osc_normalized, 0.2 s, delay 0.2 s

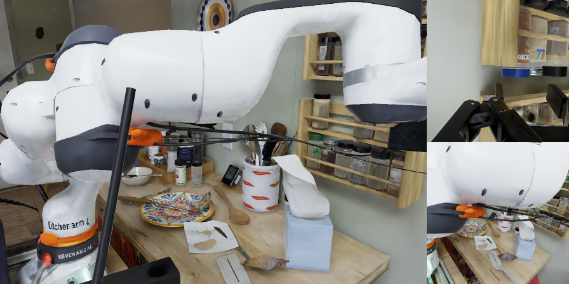R 593 -467 450, 85 46 -25, -48 88 -1, 55. Camera -130 -726 542, 58 77 -26, 80 -60 0

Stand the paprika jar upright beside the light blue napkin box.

[0.127, 0.060, -0.021, 0.000, 0.000, 0.000, -0.25]
